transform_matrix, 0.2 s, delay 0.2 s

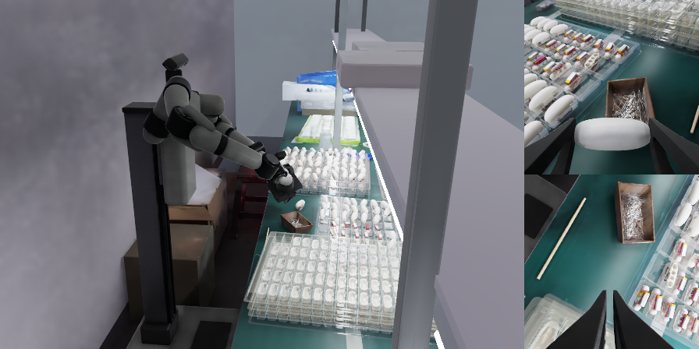R 410 -186 193, 0 58 -82, 85 44 31, 5. L 405 84 140, 55 -75 -38, -83 -55 -11, 58. Camera 496 -1753 859, -10 93 -34, 99 11 0
right matrix: -0.534 0.845 0.001 0.410 0.690 0.435 0.579 -0.186 0.489 0.310 -0.816 0.193; gripper: 0.005
left matrix: 0.125 -0.829 0.545 0.405 -0.374 -0.548 -0.748 0.084 0.919 -0.110 -0.379 0.140; gripper: 0.058

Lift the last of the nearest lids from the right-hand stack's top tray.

right matrix: -0.613 0.789 -0.043 0.422 0.693 0.564 0.450 -0.216 0.379 0.246 -0.892 0.185; gripper: 0.000
left matrix: 0.261 -0.723 0.639 0.408 -0.360 -0.688 -0.631 0.131 0.896 -0.065 -0.440 0.115; gripper: 0.053
